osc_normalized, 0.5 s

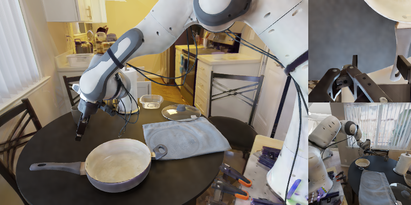R 735 235 156, 28 30 -91, -73 68 0, 64. Camera 109 572 568, 54 -75 -39, -82 -58 -2

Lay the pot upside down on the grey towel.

[0.076, 0.371, -0.005, 0.034, -0.035, 0.029, -0.33]
